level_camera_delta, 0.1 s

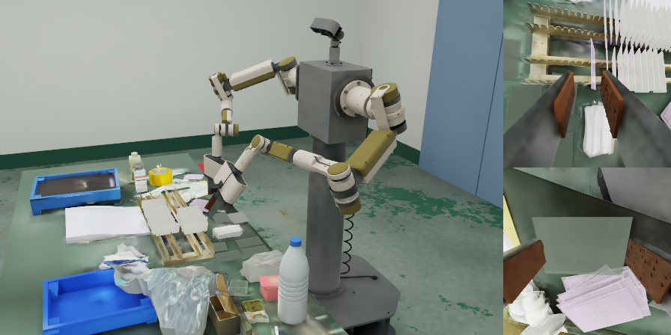R -153 852 1982, -3 100 3, 63 5 -77, 82. L -145 739 1590, -56 83 0, -34 -23 91, 25. Camera 880, 0 34 94, 100 0 0

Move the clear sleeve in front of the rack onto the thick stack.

R500510504500501500481 L499498499500500500499
